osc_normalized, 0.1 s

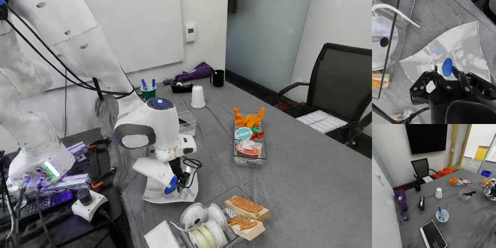R 379 -275 22, 0 0 -100, -51 86 0, 49. Camera 255 -726 608, 32 76 -57, 90 -43 -7

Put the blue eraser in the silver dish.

[0.000, 0.000, 0.000, 0.000, 0.000, 0.000, -0.17]
